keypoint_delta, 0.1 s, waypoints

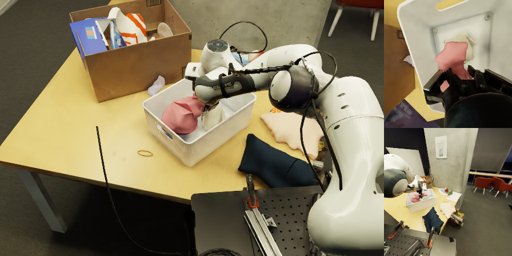R 41 1009 1052, -12 97 22, 55 25 -80, 55. Camera 1153, 0 74 67, 100 0 0

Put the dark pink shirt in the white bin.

R500516500525506480484490538
